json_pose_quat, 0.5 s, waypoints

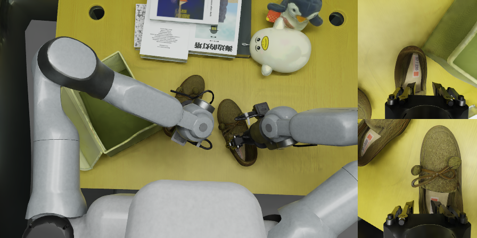R 250 -190 58, -9 31 -95, 32 -89 -32, 38. L 346 4 110, 24 20 -95, 38 88 28, 37. Camera 115 -18 1338, 17 1 -99, 3 -100 0
{"right": {"position": [0.250, -0.190, 0.058], "rotation": [0.163, -0.972, -0.168, 0.019], "gripper": 0.038}, "left": {"position": [0.346, 0.004, 0.110], "rotation": [0.097, 0.207, 0.966, 0.122], "gripper": 0.037}}

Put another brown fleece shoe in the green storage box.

{"right": {"position": [0.249, -0.188, 0.054], "rotation": [0.164, -0.970, -0.176, 0.024]}, "left": {"position": [0.358, 0.017, 0.058], "rotation": [0.092, 0.202, 0.967, 0.123], "gripper": 0.038}}
